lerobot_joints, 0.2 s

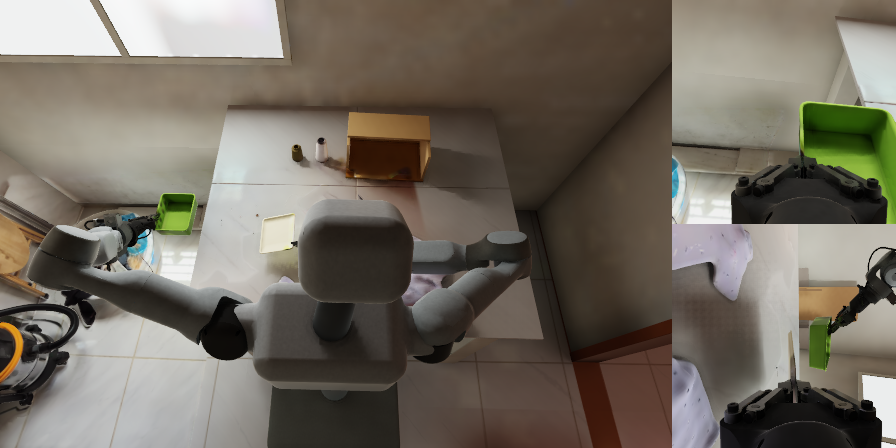R joints 3 41 -79 117 -36 -7 3, 353 138 83, 27 91 -31, 1 32 95, 6. L joints 93 28 3 -81 -124 -13 28, 466 623 62, 74 -9 -66, 0 -99 14, 2. Camera -189 -18 1244, 47 1 -88, 2 -100 0
{"right_j1.pos": 3.2, "right_j2.pos": 40.9, "right_j3.pos": -78.6, "right_j4.pos": 117.3, "right_j5.pos": -36.4, "right_j6.pos": -6.6, "right_j7.pos": 3.3, "right_grip.pos": 7, "left_j1.pos": 92.7, "left_j2.pos": 27.6, "left_j3.pos": 2.8, "left_j4.pos": -81.1, "left_j5.pos": -123.9, "left_j6.pos": -12.9, "left_j7.pos": 27.7, "left_grip.pos": 3}

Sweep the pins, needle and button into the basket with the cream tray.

{"right_j1.pos": -0.4, "right_j2.pos": 39.9, "right_j3.pos": -75.4, "right_j4.pos": 117.7, "right_j5.pos": -38.9, "right_j6.pos": -6.9, "right_j7.pos": 0.9, "right_grip.pos": 0, "left_j1.pos": 92.7, "left_j2.pos": 27.6, "left_j3.pos": 2.8, "left_j4.pos": -81.1, "left_j5.pos": -123.9, "left_j6.pos": -12.9, "left_j7.pos": 27.7, "left_grip.pos": 0}
